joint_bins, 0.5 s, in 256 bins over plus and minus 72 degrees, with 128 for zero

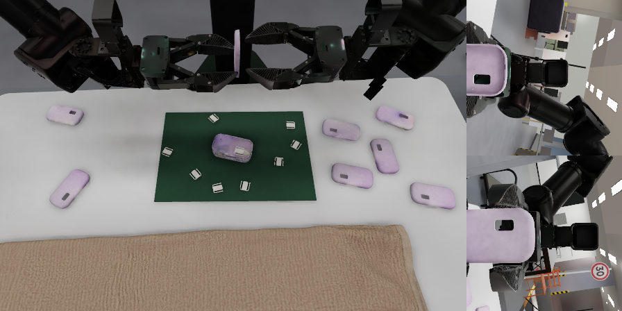R joints -67 -56 119 -99 -69 -41 35, 326 -8 187, 3 100 0, 98 -3 -18, 46. L joints -52 61 -93 -102 65 -26 -44, 332 14 208, -3 -100 0, -98 3 17, 62. Camera 715 -23 559, -47 1 -88, 4 100 -1

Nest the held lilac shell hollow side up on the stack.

128 128 128 128 128 128 128 97 128 126 128 127 127 129 130 168
